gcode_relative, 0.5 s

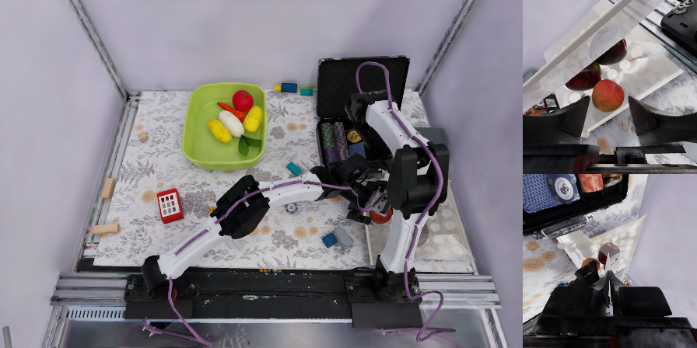R 315 -343 143, -5 -57 -82, -2 -82 57, 2. L 219 -319 50, -34 -82 -46, -81 50 -31, 81. Camera -182 6 950, 51 2 -86, 1 -100 -2

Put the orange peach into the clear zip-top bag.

T1 G91 G1 X0.0 Y0.0 Z0.0 A0.0 B0.0 C0.0 S0.0
T2 G91 G1 X1.0 Y-2.6 Z-7.3 A-3.6 B10.0 C2.1 S81.5
